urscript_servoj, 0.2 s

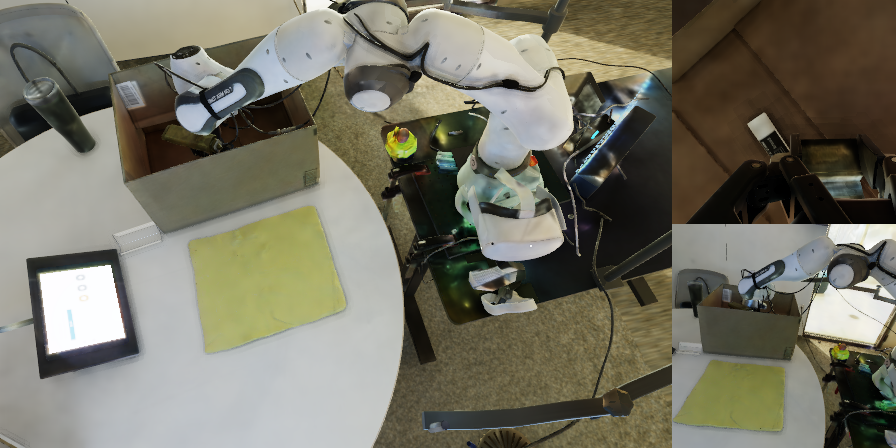R joints -10 60 -16 -72 34 126 81, 700 -228 56, 6 20 -98, 85 -52 -6, 44. Camera 508 537 1062, -9 -45 -89, -98 20 0
servoj([-0.1764, 1.0490, -0.2799, -1.2545, 0.5915, 2.1986, 1.4134])
rq_move(125)

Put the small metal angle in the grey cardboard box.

servoj([-0.2071, 1.1041, -0.2613, -1.1834, 0.6050, 2.1759, 1.4037])
rq_move(243)
